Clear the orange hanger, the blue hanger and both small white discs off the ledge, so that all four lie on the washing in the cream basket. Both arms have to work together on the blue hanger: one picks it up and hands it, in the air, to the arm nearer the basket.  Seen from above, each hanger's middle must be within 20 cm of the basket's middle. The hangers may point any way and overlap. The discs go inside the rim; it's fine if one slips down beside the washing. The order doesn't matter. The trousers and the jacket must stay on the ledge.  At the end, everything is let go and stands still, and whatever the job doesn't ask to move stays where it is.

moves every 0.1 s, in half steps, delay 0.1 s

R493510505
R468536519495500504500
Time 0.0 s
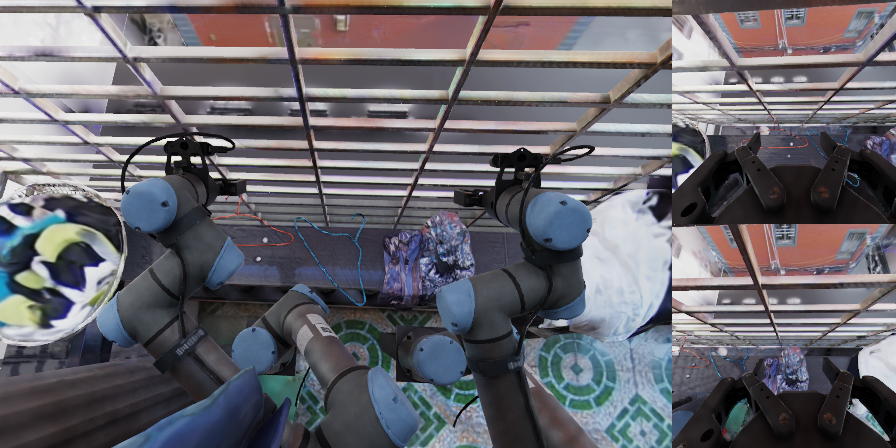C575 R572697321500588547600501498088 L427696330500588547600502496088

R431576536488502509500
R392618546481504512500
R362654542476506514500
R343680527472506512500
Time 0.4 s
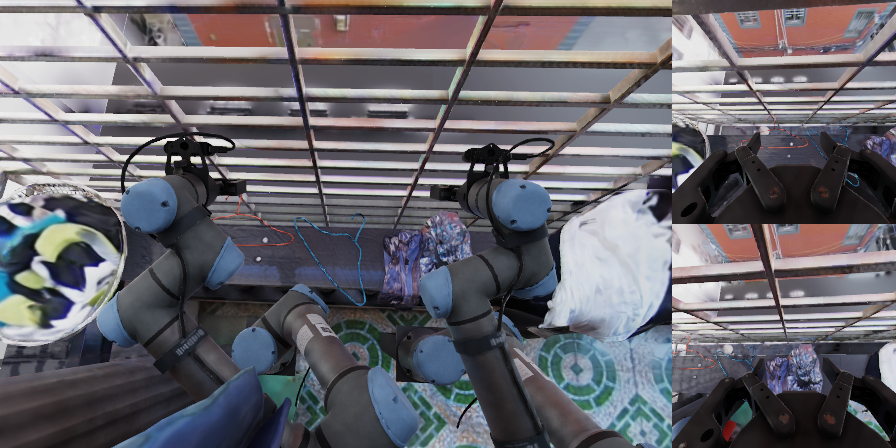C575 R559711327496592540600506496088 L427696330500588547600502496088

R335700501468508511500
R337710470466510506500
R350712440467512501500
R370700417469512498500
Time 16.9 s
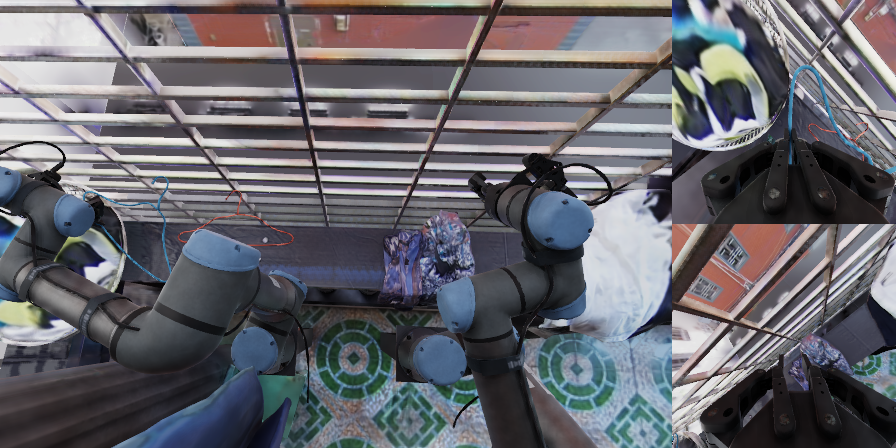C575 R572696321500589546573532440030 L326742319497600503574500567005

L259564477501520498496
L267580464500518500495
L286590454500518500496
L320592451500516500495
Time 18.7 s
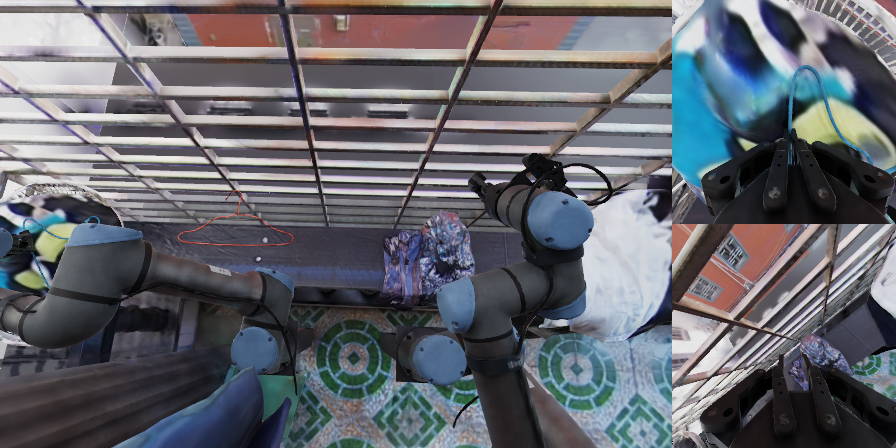C575 R572696321500589546573532440030 L260772308497600504586500551005

L502514501501500498534
L503510499501500498533
L503506499501500498533
L501504498500500500522
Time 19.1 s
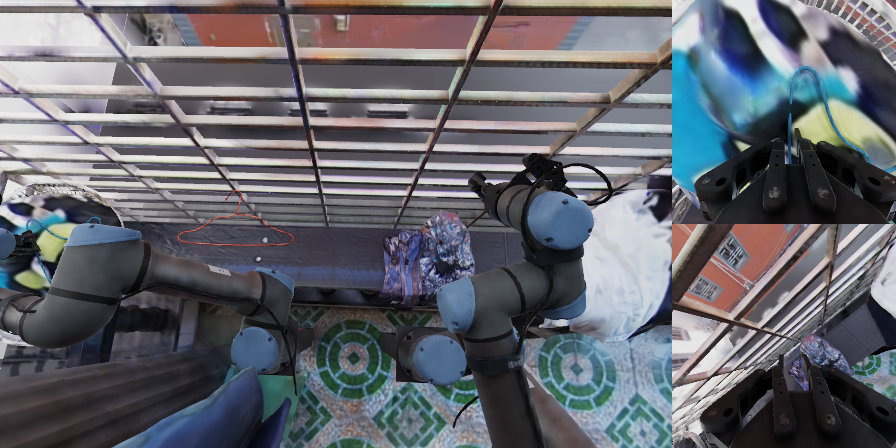C575 R572696321500589546573532440030 L260774308498600505586500551022

L503502499500500500511
L503500499
L503486499
L500472500
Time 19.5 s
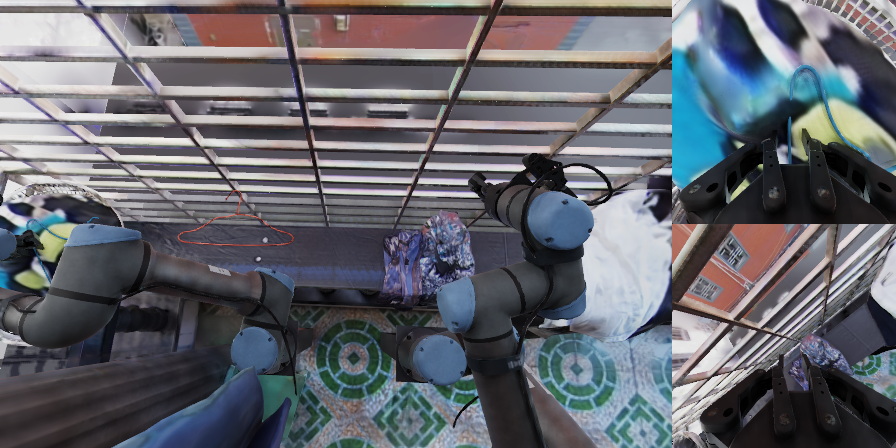C575 R572696321500589546573532440030 L260775308498600505586499551038

L498462499
L498460499
L500462500
L500470500
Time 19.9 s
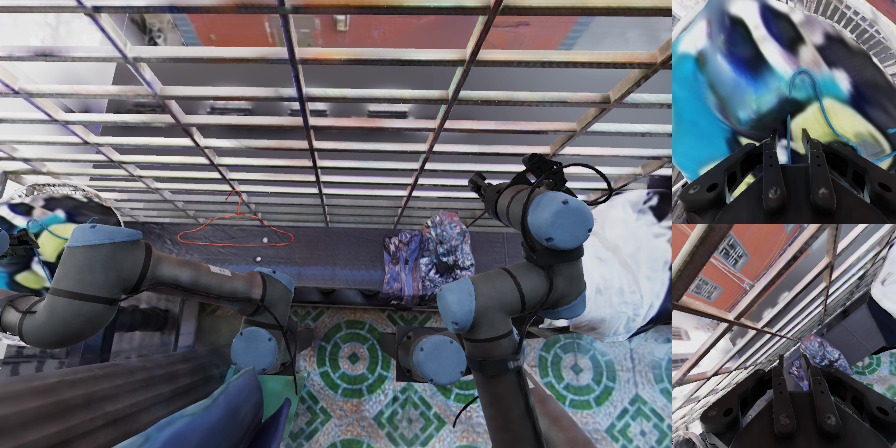C575 R572696321500589546573532440030 L260770308498600505586499551038

L500482500
L500492500
L500494500
L498496499
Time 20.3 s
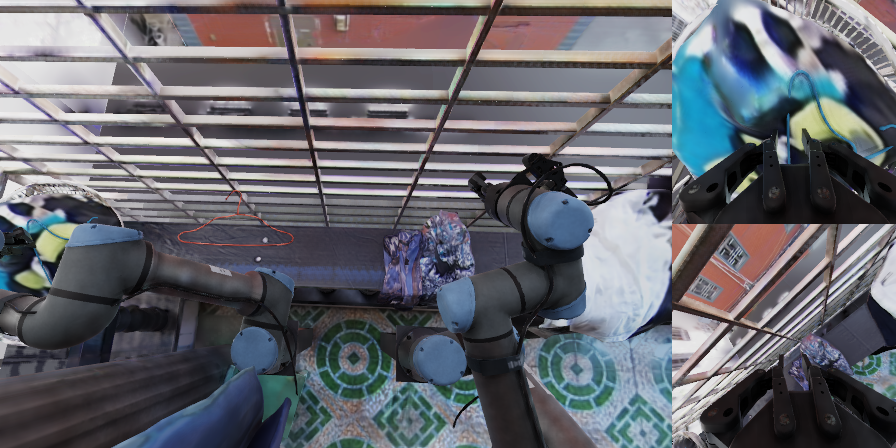C575 R572696321500589546573532440030 L260767308498600505586499551038

L498496499
L500498500
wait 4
L506502506500502500500
L526500520498510499500
L555498541497524501500
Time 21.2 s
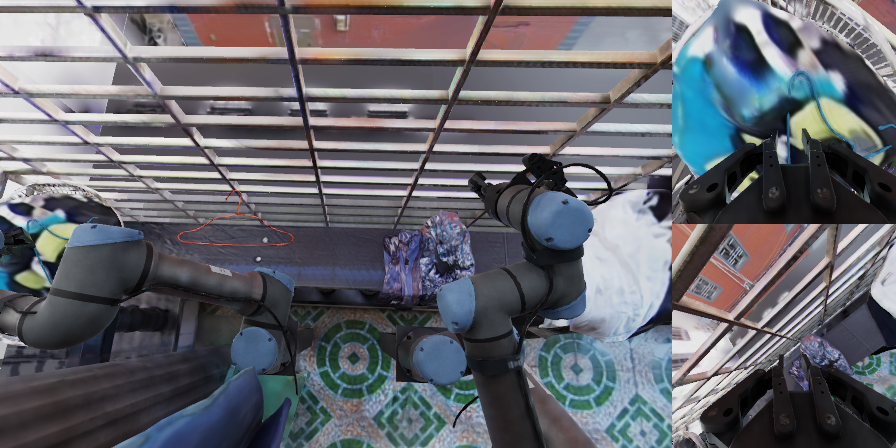C575 R572696321500589546573532440030 L261767308498600505586499551038

L588496563497538501500
L619498578499550502500
L649500587499560502500
L676504586499570502500
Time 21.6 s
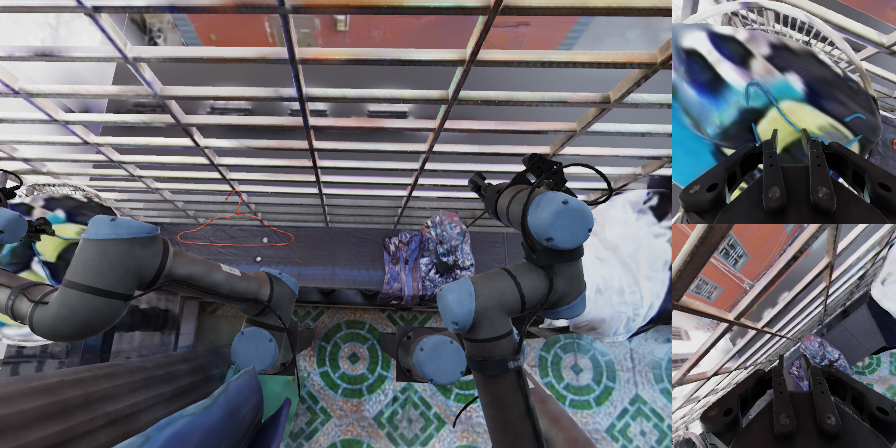C575 R572696321500589546573532440030 L277766319499600504596500528038

L701506584497578501500
L721512573497584501500
L739518558497588501500
L749524538499590502500
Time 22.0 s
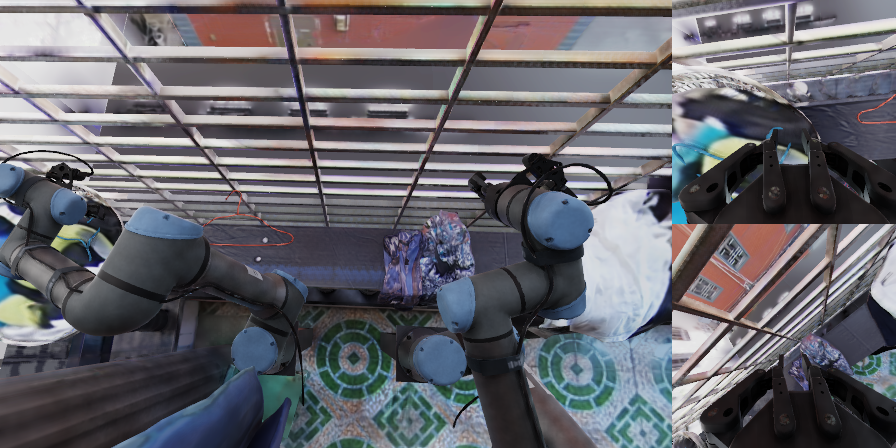C575 R572696321500589546573532440030 L314768333500600503598501480038

L755532519499590502500
L756538498499590502500
L747544477497588501500
L734548460497586501500
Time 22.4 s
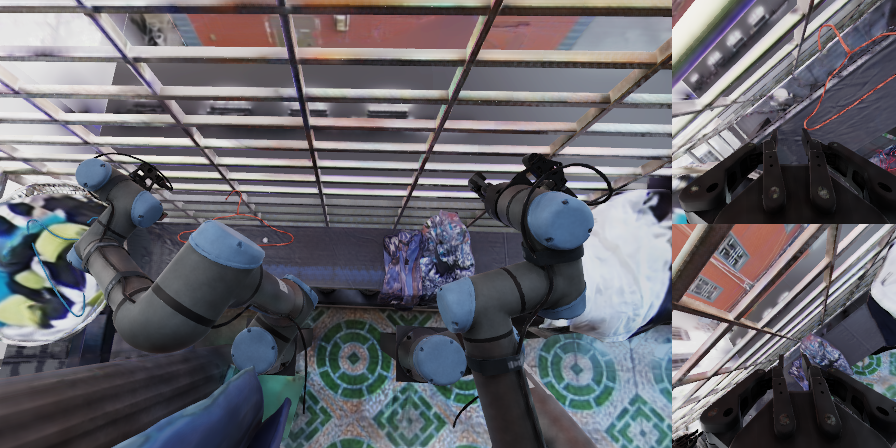C575 R572696321500589546573532440030 L360774336500600502572501430038

L715552445499582502500
L693552434499576502500
L670548430499568502500
L643544433497560501500
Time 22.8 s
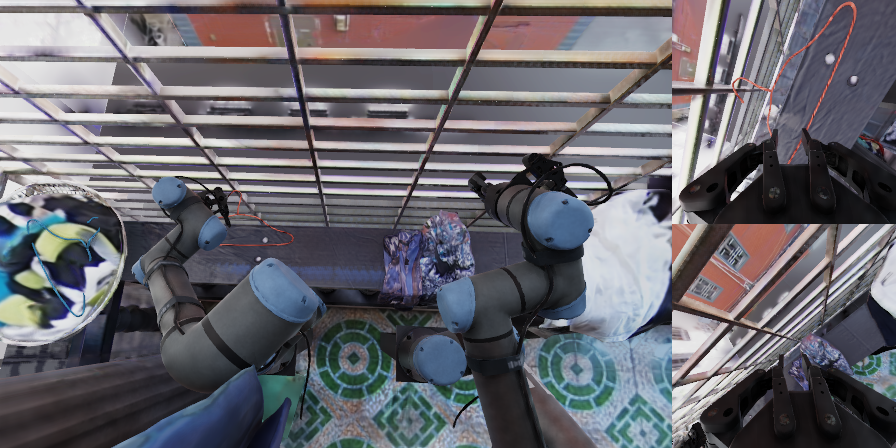C575 R572696321500589546573532440030 L398783326500600501529501404038

L611538440500548500500
L581530452500536500500
L550520469500522500500
L521508487500510500500
